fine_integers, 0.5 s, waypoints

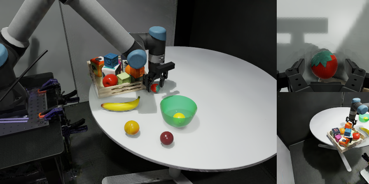R 659 -42 26, 0 0 -100, -97 -26 0, 69. Camera 255 -940 699, 27 77 -58, 94 -33 0
65916,-4234,2552,24898,-19144,-3,6948

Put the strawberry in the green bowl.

65979,-4263,2629,24875,-19194,-45,654
